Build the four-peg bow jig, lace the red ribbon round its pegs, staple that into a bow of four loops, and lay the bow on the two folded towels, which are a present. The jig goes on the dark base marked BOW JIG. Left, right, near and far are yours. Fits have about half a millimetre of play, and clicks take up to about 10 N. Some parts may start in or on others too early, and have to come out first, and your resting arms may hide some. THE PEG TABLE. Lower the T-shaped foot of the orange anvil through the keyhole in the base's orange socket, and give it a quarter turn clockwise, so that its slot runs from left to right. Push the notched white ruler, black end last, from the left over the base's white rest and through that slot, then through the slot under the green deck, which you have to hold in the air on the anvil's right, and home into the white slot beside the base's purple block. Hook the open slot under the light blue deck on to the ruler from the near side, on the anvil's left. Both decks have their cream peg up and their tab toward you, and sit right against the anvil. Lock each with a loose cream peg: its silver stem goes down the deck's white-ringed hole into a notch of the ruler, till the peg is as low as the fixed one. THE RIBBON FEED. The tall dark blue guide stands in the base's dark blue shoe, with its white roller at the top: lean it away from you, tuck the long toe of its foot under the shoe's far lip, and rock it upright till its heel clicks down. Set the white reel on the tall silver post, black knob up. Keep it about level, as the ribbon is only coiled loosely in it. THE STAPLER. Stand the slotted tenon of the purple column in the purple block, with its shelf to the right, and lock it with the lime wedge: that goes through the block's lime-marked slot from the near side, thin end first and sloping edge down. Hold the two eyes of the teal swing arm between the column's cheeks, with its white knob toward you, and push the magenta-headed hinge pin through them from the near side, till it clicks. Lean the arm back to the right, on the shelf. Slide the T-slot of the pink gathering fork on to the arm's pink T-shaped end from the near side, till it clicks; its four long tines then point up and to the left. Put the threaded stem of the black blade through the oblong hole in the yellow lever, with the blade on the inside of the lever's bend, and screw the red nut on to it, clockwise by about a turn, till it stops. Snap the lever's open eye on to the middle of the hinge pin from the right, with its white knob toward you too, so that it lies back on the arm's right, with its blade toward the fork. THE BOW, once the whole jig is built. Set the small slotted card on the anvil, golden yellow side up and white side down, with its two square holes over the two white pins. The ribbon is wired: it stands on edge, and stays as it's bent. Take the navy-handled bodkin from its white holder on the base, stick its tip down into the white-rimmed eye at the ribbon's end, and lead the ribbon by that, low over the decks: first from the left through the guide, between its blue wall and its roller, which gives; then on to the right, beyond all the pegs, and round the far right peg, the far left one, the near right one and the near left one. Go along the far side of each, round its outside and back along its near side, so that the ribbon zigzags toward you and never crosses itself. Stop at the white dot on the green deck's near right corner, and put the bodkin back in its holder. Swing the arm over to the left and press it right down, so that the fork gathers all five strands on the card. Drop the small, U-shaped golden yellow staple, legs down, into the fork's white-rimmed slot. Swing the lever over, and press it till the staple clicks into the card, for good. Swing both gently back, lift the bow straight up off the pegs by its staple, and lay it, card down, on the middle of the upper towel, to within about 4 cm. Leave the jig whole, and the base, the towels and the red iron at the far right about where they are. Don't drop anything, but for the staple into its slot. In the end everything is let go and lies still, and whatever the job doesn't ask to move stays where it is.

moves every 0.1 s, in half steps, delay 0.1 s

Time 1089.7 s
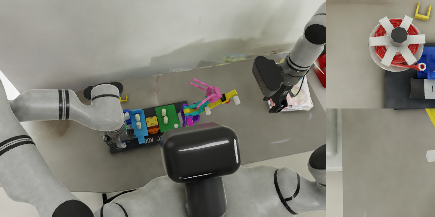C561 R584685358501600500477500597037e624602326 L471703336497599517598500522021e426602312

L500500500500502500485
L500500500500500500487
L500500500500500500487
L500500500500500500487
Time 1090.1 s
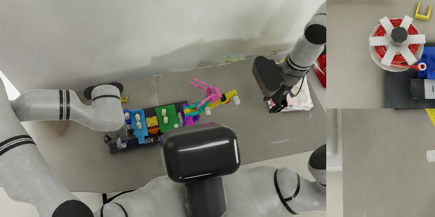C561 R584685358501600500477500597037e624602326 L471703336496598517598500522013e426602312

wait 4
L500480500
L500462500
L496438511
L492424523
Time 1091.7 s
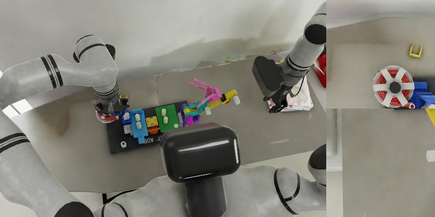C561 R584685358501600500477500597037e624602326 L467685351496598517598500522013e426593310

L496508515
L497508512
L498504505
hold
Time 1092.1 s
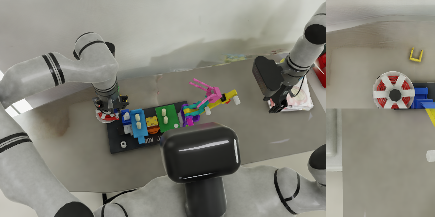C561 R584685358501600500477500597037e624602326 L467686353496598517598500522013e427594311

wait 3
L497502499
L499504498
L499506498
L500510500
L500514500
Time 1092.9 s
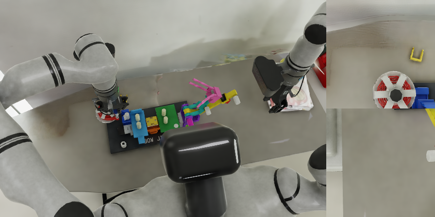C561 R584685358501600500477500597037e624602326 L466687353496598517598500522013e427595311

L502516499
L501516497
L501510497
hold
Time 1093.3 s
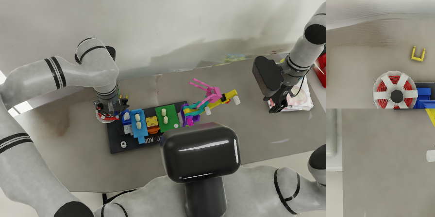C561 R584685358501600500477500597037e624602326 L466689353496598517598500522013e427596311

hold
hold
L508500503
L513500505
L518500505
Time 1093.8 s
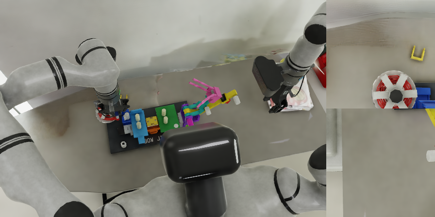C561 R584685358501600500477500597037e624602326 L467690354497599517598500522013e427596312

L518500505
L519500505
L519498505
L519498503
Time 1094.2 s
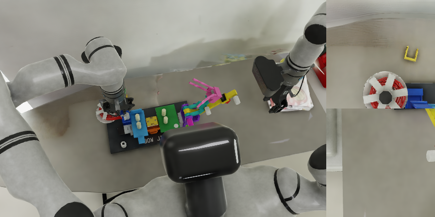C561 R584685358501600500477500597037e624602326 L471690355497599517598500522013e430597314

L519498503
L520500502
L521500504
L521500504
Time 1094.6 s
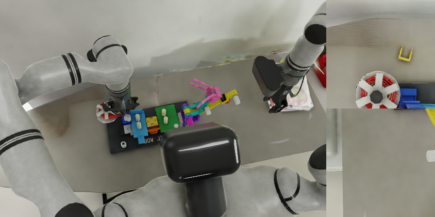C561 R584685358501600500477500597037e624602326 L474690355496598517598500522013e433597316

L523498503
L533498505
L542500506
L546500506
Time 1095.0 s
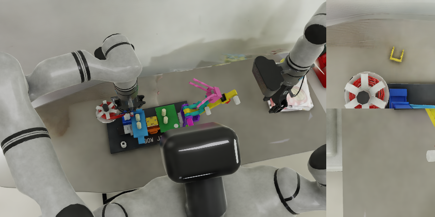C561 R584685358501600500477500597037e624602326 L478689356496598517597500522013e436597317

L546500506
L547500508
L548500505
L544500505
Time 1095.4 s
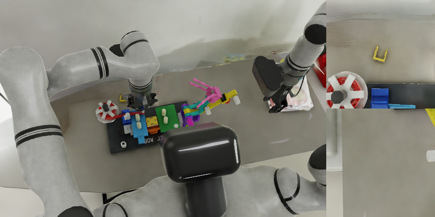C561 R584685358501600500477500597037e624602326 L488690359496598517597500522013e445598321

L538500503
L532500504
L520498500
L515498500
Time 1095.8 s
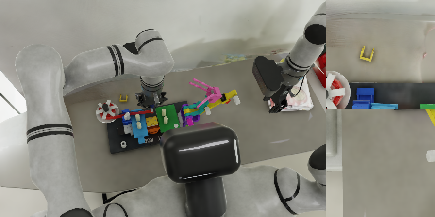C561 R584685358501600500477500597037e624602326 L494690360496598517598500522013e451599323

L516498502
L519498503
L518498501
L518498501
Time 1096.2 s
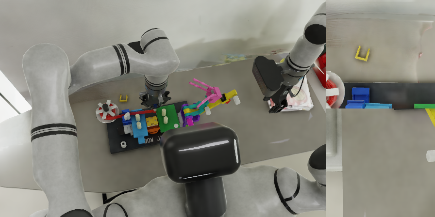C561 R584685358501600500477500597037e624602326 L497690360496598517598500522013e454599324

L518498501
L513498501
L508498499
hold
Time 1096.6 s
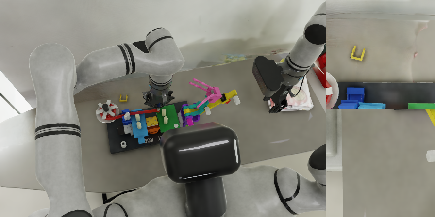C561 R584685358501600500477500597037e624602326 L499690361496598517598500522013e456599324

hold
hold
hold
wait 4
L509500500
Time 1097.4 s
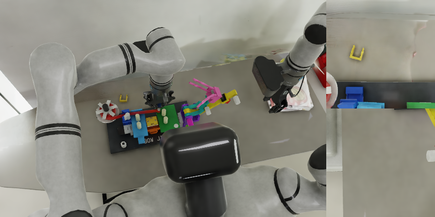C561 R584685358501600500477500597037e624602326 L499689360496598517598500522013e456599324

L516500502
L522502501
L524502500
L524500494
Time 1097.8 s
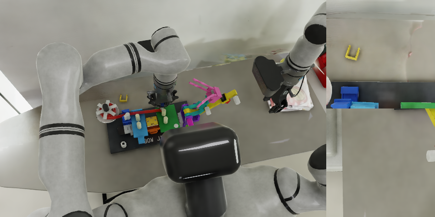C561 R584685358501600500477500597037e624602326 L502689361496598517598500522013e459599325

L520500491
L516500487
L513500484
L506500480
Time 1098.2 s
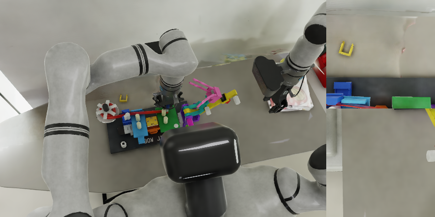C561 R584685358501600500477500597037e624602326 L506689359496598517598500522013e462599325

L499500478
L490500482
L484500487
L471500493
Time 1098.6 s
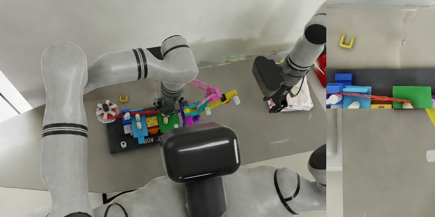C561 R584685358501600500477500597037e624602326 L506689355496599517598500521013e460599324

L461500495
L453500503
L449500509
L444500511
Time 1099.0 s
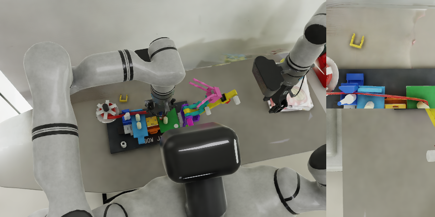C561 R584685358501600500477500597037e624602326 L501689354497599517598499521013e454598324

L444502511
L444502511
L446502510
L453500507
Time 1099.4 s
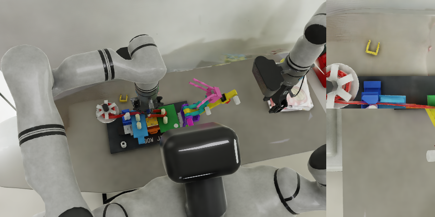C561 R584685358501600500477500597037e624602326 L490689356497599517598499521013e445598321

L460500502
L467502499
L471502498
L473502494
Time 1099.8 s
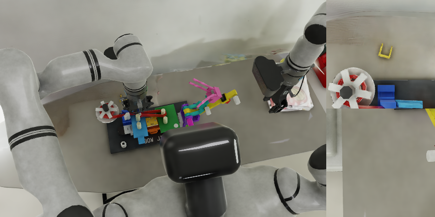C561 R584685358501600500477500597037e624602326 L484689356497599517598499522013e440598320

L474500491
L478500485
L486500482
L494500481
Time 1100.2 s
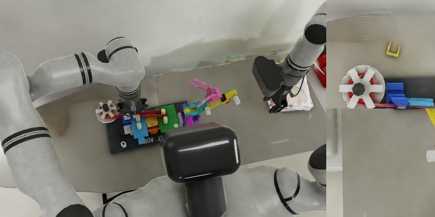C561 R584685358501600500477500597037e624602326 L480689353497599517598500521013e437597318

L501502482
L509502485
L514500487
L521500493
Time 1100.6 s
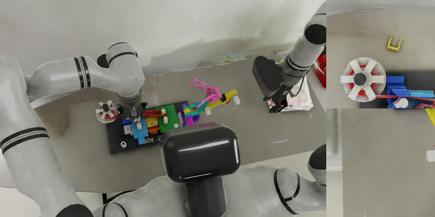C561 R584685358501600500477500597037e624602326 L480689351497598517597500522013e436596317

L525502498
L537502504
L544502507
L549502507
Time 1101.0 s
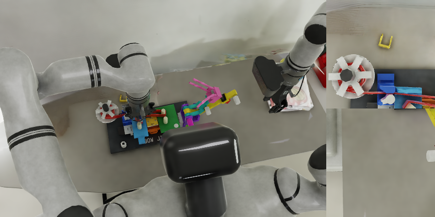C561 R584685358501600500477500597037e624602326 L486689350496598517597500522013e440597319

L549502507
L549502507
L549502507
L546502506
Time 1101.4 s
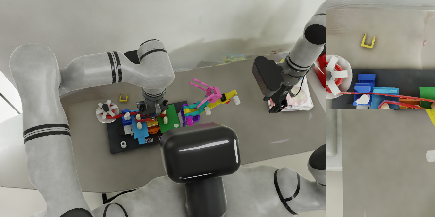C561 R584685358501600500477500597037e624602326 L495689353496598517597500522013e449597323

L542500506
L534500503
L526500500
L523502497
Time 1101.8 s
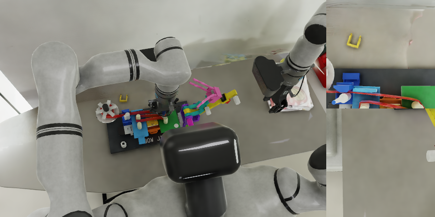C561 R584685358501600500477500597037e624602326 L503689354496598517598500522013e458598324

L524500494
L519500489
L515500485
L509500481
